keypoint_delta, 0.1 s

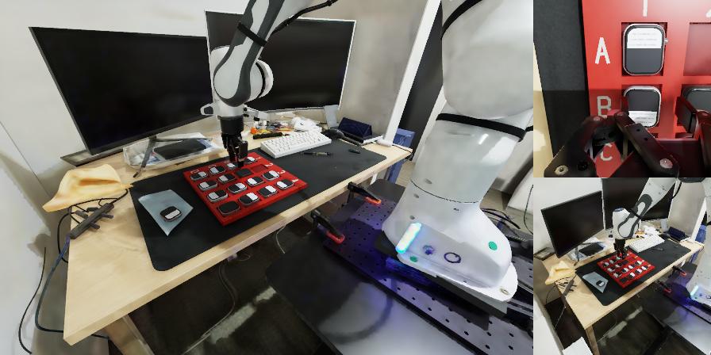R -105 335 663, 4 100 -1, 59 -3 -81, 56. Camera 368, 0 52 86, 100 -1 0

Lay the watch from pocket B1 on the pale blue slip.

R496507504488498504496502498
